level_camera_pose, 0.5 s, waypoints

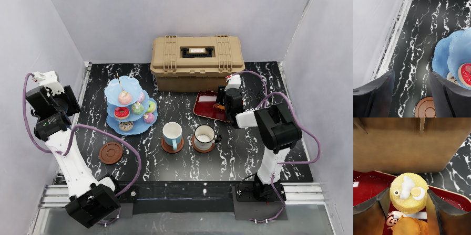R 216 875 655, -1 31 95, 100 1 1, 47. L -427 662 458, -27 48 84, 95 -1 31, 49. Camera 947, -2 86 51, 100 3 0
R554719414499531595600501501047 L393665365473548584595499531049

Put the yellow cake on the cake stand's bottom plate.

R522697384494526596600499507040 L393665365473548584595499531050
